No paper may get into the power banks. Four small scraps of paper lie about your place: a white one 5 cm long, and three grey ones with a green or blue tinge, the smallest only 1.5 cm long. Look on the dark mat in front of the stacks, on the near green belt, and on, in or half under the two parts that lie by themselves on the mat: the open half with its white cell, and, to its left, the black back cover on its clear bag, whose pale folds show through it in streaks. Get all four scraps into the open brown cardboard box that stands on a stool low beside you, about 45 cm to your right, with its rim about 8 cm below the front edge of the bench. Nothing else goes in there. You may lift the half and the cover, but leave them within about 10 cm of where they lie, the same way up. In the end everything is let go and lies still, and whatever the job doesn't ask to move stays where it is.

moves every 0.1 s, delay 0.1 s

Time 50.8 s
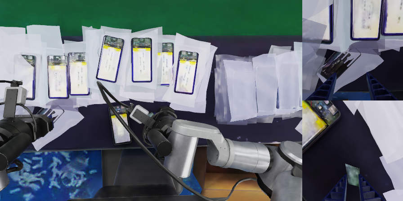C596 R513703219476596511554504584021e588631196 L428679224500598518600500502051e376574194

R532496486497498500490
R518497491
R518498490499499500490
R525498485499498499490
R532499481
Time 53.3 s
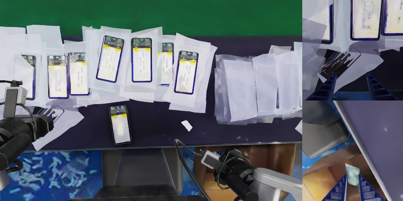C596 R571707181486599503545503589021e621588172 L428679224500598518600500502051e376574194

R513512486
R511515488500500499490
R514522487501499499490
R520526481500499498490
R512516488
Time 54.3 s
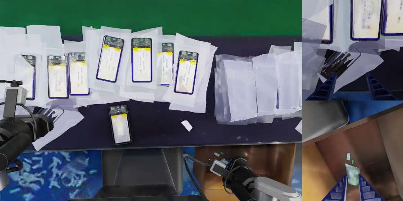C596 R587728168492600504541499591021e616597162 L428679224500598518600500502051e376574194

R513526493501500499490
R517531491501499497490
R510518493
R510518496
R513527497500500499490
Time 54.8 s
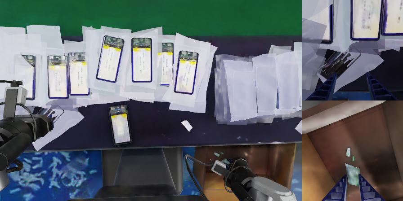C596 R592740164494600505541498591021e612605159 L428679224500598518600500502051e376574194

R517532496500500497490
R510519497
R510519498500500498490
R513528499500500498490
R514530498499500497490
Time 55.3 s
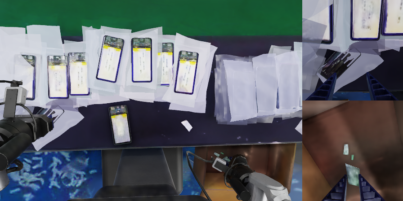C596 R598753163497600505541496591021e606615159 L428679224500598518600500502051e376574194

R512519499
R509515499499500498490
R508516498499500498490
R507515499499500498490
R507512499
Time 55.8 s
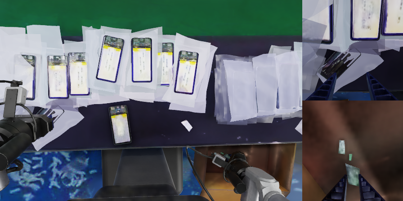C596 R603762162501600504542496591021e598625161 L428679224500598518600500502051e376574194

R505510500499500498490
R504508500
R503507501
R504506499
R504506500500500499490
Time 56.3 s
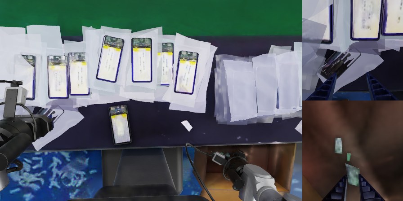C596 R605768162504600502542496591021e591630163 L428679224500598518600500502051e376574194

R503505500
R501504500500500499516
R500503500500500499516
R499501501500500500512
hold
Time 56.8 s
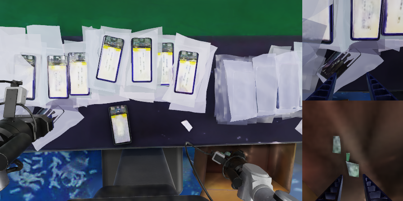C596 R606770161505600502542496591035e587633164 L428679224500598518600500502051e376574194

hold
hold
hold
R493485502501494503500
R485469503501488505500
R476458499500486506508
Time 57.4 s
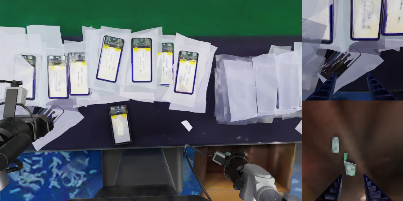C596 R606765163504600503536496593035e593628163 L428679224500598518600500502051e376574194

R467455501500486507508
R468453500499486506507
R468452500499486506500
R468453501499487505505
R469453502499487504500
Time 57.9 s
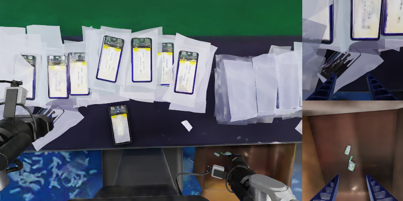C596 R593741164494600502511498599046e612607164 L428679224500598518600500502051e376574194

R468454506499487504506
R469454508499487504505
R468455511499487504506
R468457513499487504500
R466460519499486504506
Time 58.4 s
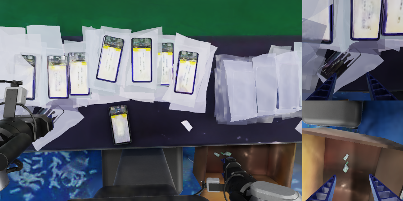C596 R578717168489599498486501599055e620592172 L428679224500598518600500502051e376574194

R466462522499486504500
R470473526500488503500
R476484527500490502500
R476487528500490502500
R477491530501490502500
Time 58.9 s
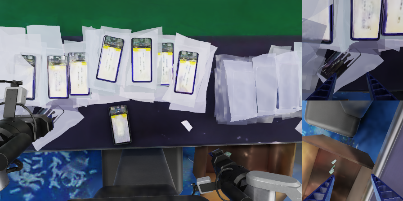C596 R564703179486599492464502593060e621589181 L428679224500598518600500502051e376574194

R477496532501491502500
R479498532500491502500
R487499521501495502500e496510508
R489501521502495501500e495512508
R484503523500493500500
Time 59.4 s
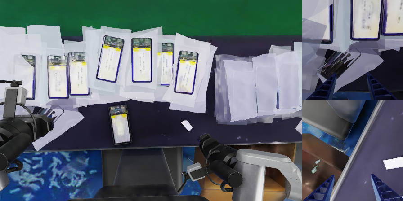C596 R555701192484598490451501587060e618595190 L428679224500598518600500502051e376574194

R482503531501492500500
R489503521501495500500
R492504517500496500500
R491505514500496500500
R491505516501497501500
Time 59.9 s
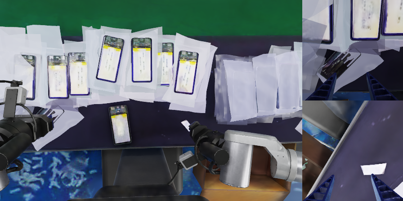C596 R548703202485598488442501582060e614602198 L428679224500598518600500502051e376574194

R493504511500497501500
R495503511
R495502508500498500500
R496502507
R496502507500498500500
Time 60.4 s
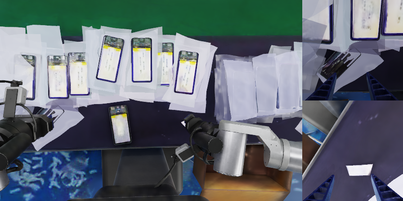C596 R545704207485598488439500579060e611604202 L428679224500598518600500502051e376574194

R496503506
R496502506500498500500e495499512
R498501504e497497510
R499501502
hold
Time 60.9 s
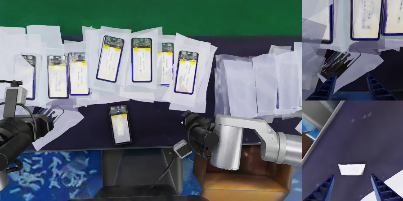C596 R544705210486598488437500578060e609605206 L428679224500598518600500502051e376574194

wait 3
R499503499
R499505498
R500506498
R500507498
R500506499
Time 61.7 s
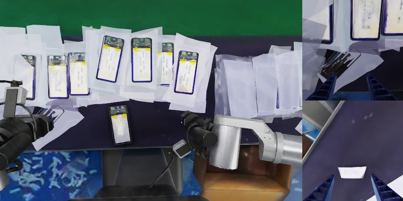C596 R544707210485598488437500578060e609606206 L428679224500598518600500502051e376574194

R500504499
R500502500e499497507
R500502499e499496507
R501502501
R502502500
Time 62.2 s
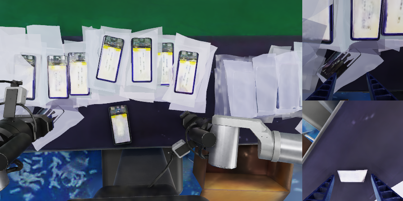C596 R544709209485598487437500577060e608606207 L428679224500598518600500502051e376574194

hold
R500501500
R500500500
hold
R500499500
R500498500
hold
R501500500
hold
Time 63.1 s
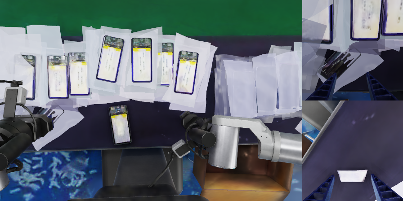C596 R544709209485598487437500577060e608606207 L428679224500598518600500502051e376574194

hold
hold
hold
hold
R500501500
R500502500
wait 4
R499500500500500500470
R499500500500500500470
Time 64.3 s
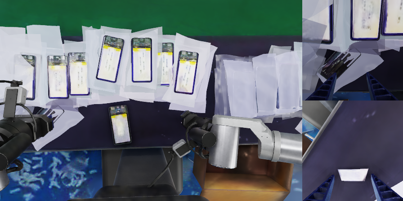C596 R544709210486598488437500578054e608606207 L428679224500598518600500502051e376574194

R499500499500500500483
R499500499500500500494
hold
hold
hold
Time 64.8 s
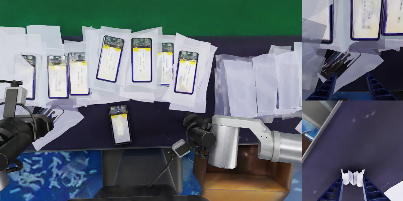C596 R544709210486598488437500578031e608606207 L428679224500598518600500502051e376574194

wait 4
R499497500
R499493500
R499486487
R500481475
R500487479
R500496493
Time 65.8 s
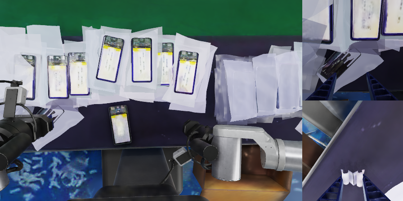C596 R544704204486598488437500578031e610604205 L428679224500598518600500502051e376574194

hold
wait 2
R512499492502500499500
R524498483503501499500
R522497479501501499500
R521498480502501499500
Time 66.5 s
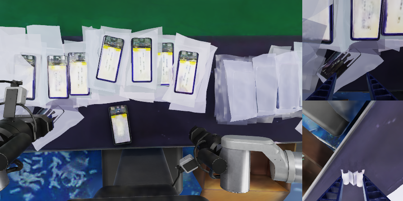C596 R550703199487599491437499578031e614600199 L428679224500598518600500502051e376574194

R524498479503501500500
R528499474502501499500
R516499484
R514501482500501499500
R520502479503501499500
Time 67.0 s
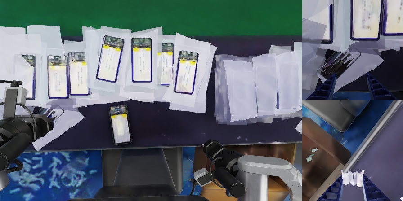C596 R561703191488599496438496579031e619592190 L428679224500598518600500502051e376574194

R527504471502501498500
R516502481
R515508484500501499500
R519514482503501500500
R526516475502501498500
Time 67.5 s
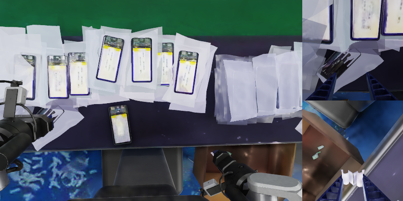C596 R571705182489599502439492579031e621587182 L428679224500598518600500502051e376574194

R524521478502502498500
R520526483502502499500
R520527485502501499500
R512516492
R511518493501501499500
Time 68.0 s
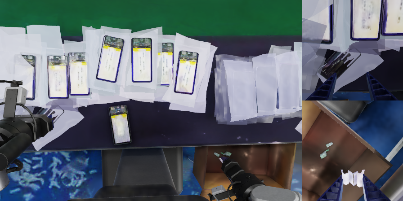C596 R582716173491599506441490580031e620591175 L428679224500598518600500502051e376574194

R512526495503501499500
R518531491503501498500
R511518495
R511519496
R511528498501501500500
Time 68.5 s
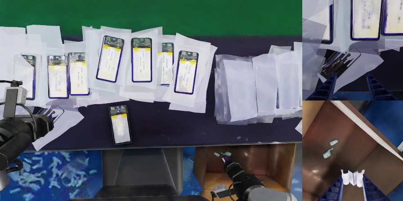C596 R588728170493599510442488581031e618598170 L428679224500598518600500502051e376574194

R516532497502502498500e488522483
R511519498e492512487
R510519498
R511528501501501499500
R514533501
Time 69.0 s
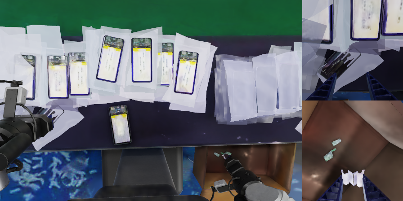C596 R593741169494599512443487581031e613607166 L428679224500598518600500502051e376574194

R510519500
R510520501500501497500
R509529502500502497500
R509531505
R510520503500501498500
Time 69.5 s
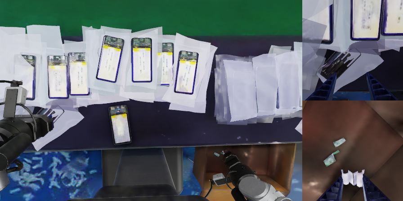C596 R598755169497599512445488582031e604618163 L428679224500598518600500502051e376574194

R508516500499501496500
R504518501499500497500
R502517502500500497500
R505513501500501497500
R503510502
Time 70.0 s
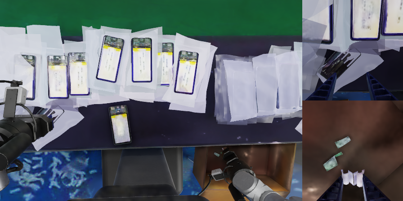C596 R601764169502599511445492583031e595627163 L428679224500598518600500502051e376574194

R503508502499500498500
R503508501
R500508502500500499500
R502507501
R501505502
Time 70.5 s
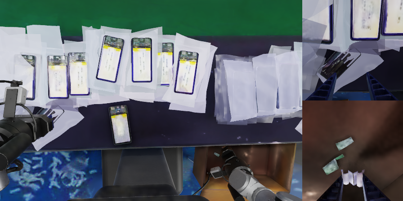C596 R602768169505599510445494583031e589632164 L428679224500598518600500502051e376574194

R501504501500500499521
R500503500500500499521
R498502501500500500511
R499501502
R498500502
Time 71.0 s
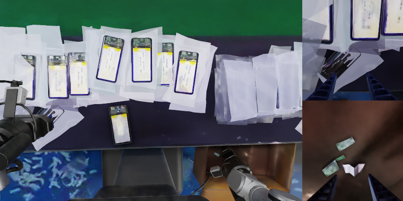C596 R603770169506599510445495583052e586634165 L428679224500598518600500502051e376574194

R498500501
hold
hold
hold
hold
